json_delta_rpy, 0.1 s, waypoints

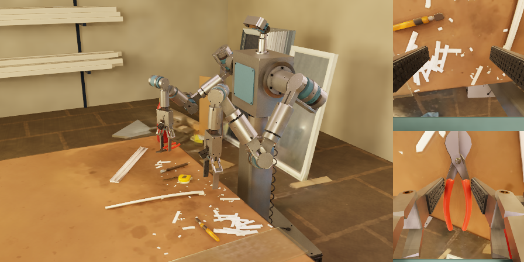R 428 -228 45, 0 0 -100, 57 -82 0, 44. L 421 393 134, 4 -3 -100, -1 -100 3, 92. Camera 947 1676 859, -32 -88 -34, -94 34 0

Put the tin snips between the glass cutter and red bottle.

{"right": {"position": {"x": -23.4, "y": -5.2, "z": -3.3}, "rotation": {"roll": -0.3, "pitch": 0.5, "yaw": 18.7}, "grip": 0.00}}
